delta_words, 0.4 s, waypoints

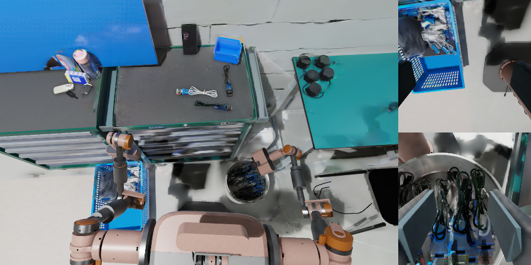R 311 1396 322, -58 79 -19, -33 -1 94, 42. L -368 1163 316, 0 100 -6, 100 -1 -4, 78. Camera 1863, 0 93 38, 100 0 0

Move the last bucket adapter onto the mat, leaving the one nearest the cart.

R right 44 down 68 away 6 ccw 1 close 1 L right 0
